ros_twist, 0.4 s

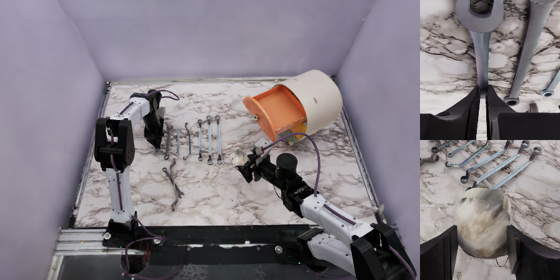R 266 -77 137, 61 75 -25, 77 -63 1, 54. L 379 280 20, 0 -2 -100, 9 -100 2, 10. Camera -150 -16 954, 52 7 -85, 9 -100 -3

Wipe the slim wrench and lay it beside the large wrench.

right_twist: {linear: {x: -0.002, y: 0.000, z: -0.004}, angular: {x: -0.01, y: 0.02, z: 0.00}}
right_gripper: {position: 0.049}
left_twist: {linear: {x: 0.000, y: 0.001, z: 0.000}, angular: {x: 0.00, y: -0.01, z: 0.01}}
left_gripper: {position: 0.000}
